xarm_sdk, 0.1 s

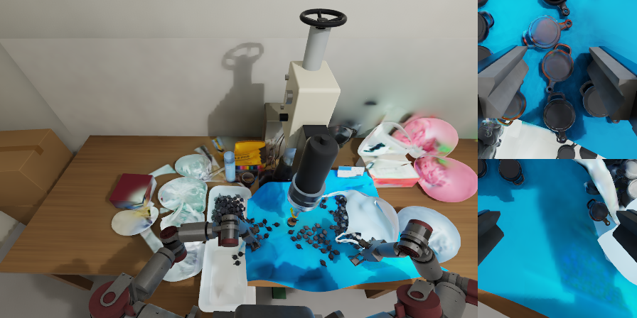R 321 -460 159, 30 3 -95, 61 -77 17, 82. L 387 -1 102, 15 -34 -93, -93 -38 -1, 47. Camera -53 62 1222, 66 3 -75, 3 -100 -1
right.set_servo_cartesian([320.5, -460.1, 159.2, 170.0, -14.4, 40.8])
right.set_gripper_position(844)
left.set_servo_cartesian([387.5, -1.3, 101.6, -179.7, -21.9, -68.1])
left.set_gripper_position(486)

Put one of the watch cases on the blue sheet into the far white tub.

right.set_servo_cartesian([320.5, -460.0, 159.1, 170.0, -14.4, 40.8])
left.set_servo_cartesian([386.6, -1.5, 105.0, -179.6, -21.9, -68.1])
left.set_gripper_position(111)
